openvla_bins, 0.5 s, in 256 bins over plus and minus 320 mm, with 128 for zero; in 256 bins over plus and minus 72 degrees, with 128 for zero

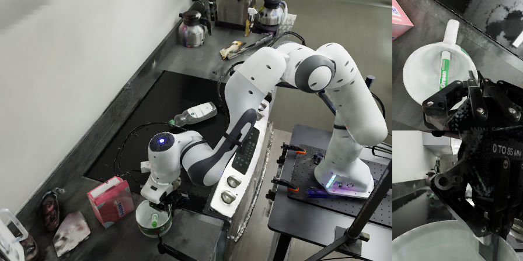R -87 281 1151, 1 73 69, 98 -13 12, 5. Camera 1084, 0 -71 -70

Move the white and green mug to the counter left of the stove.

128 129 129 128 128 127 0
